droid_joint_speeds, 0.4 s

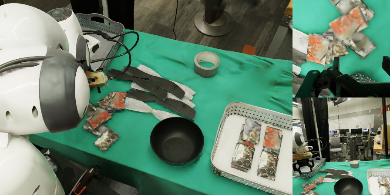R joints 14 5 24 -141 -8 145 -2, 386 283 92, 4 -6 -100, -71 70 -7, 70. Camera 10 -227 961, 45 32 -83, 58 -82 0

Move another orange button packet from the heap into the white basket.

[-0.06, -0.04, -0.09, -0.08, 0.20, 0.08, 0.87, 0.13]
